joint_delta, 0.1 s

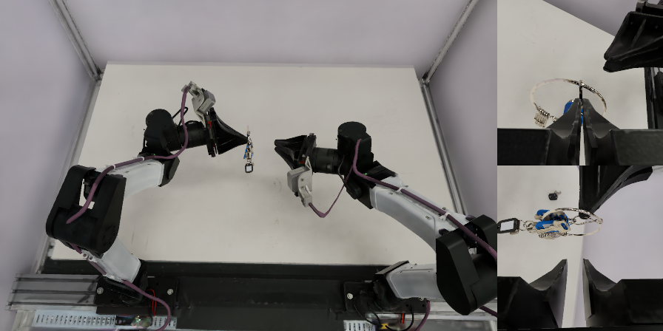R joints 26 76 41 15 -49 -83, 305 -38 216, 23 95 -23, 39 12 91, 12. L joints -16 93 43 56 57 -27, 333 51 215, 26 -96 -1, -90 -25 35, 2. Camera -171 21 956, 50 1 -87, 2 -100 0

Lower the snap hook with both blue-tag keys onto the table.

R479469494462479474499 L500500500499500500498
